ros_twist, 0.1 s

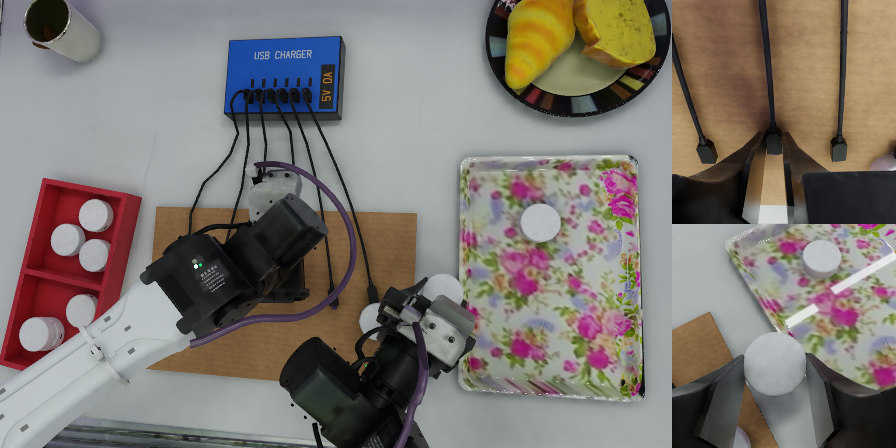R 283 -214 77, 78 -48 -40, -52 -86 1, 49. L 299 -13 24, 20 1 -98, 3 -100 0, 12. Camera 300 -206 705, 11 19 -98, 2 -98 -19

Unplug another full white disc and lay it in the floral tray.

right_twist: {linear: {x: 0.087, y: -0.229, z: -0.031}, angular: {x: 0.08, y: -0.14, z: -0.68}}
right_gripper: {position: 0.036}
left_twist: {linear: {x: 0.000, y: 0.000, z: 0.000}, angular: {x: 0.00, y: 0.00, z: 0.00}}
left_gripper: {position: 0.000}
